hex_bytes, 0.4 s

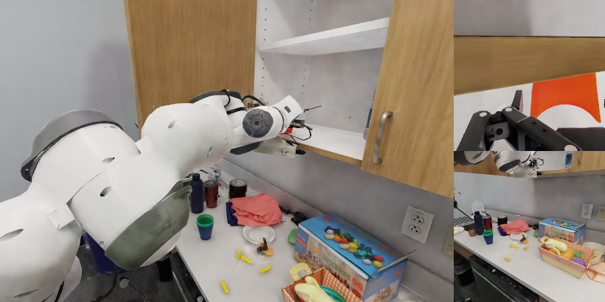R 217 143 822, 43 15 89, -90 -1 43, 88. Camera 700, 0 30 95, 100 0 0

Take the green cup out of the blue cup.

7FD7FF7E27FB7FA804004
